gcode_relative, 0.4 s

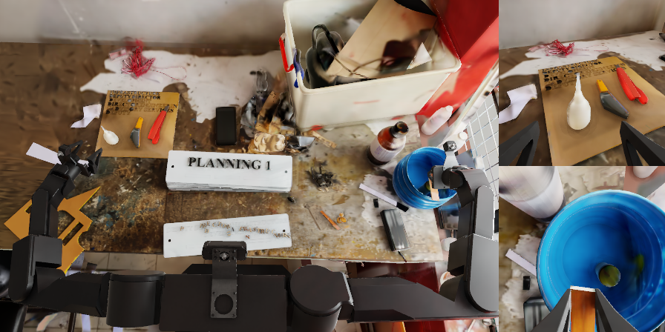R 385 -639 187, 42 4 -90, 9 -100 0, 20. L 489 496 123, 90 -35 -25, -36 -93 0, 75. Camera -7 -44 1234, 37 -1 -93, 1 -100 1

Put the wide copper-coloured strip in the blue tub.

T1 G91 G1 X1.4 Y-5.9 Z0.1 A0.0 B-0.7 C-0.6 S0.0
T2 G91 G1 X0.0 Y0.0 Z0.0 A0.0 B0.0 C0.0 S75.3
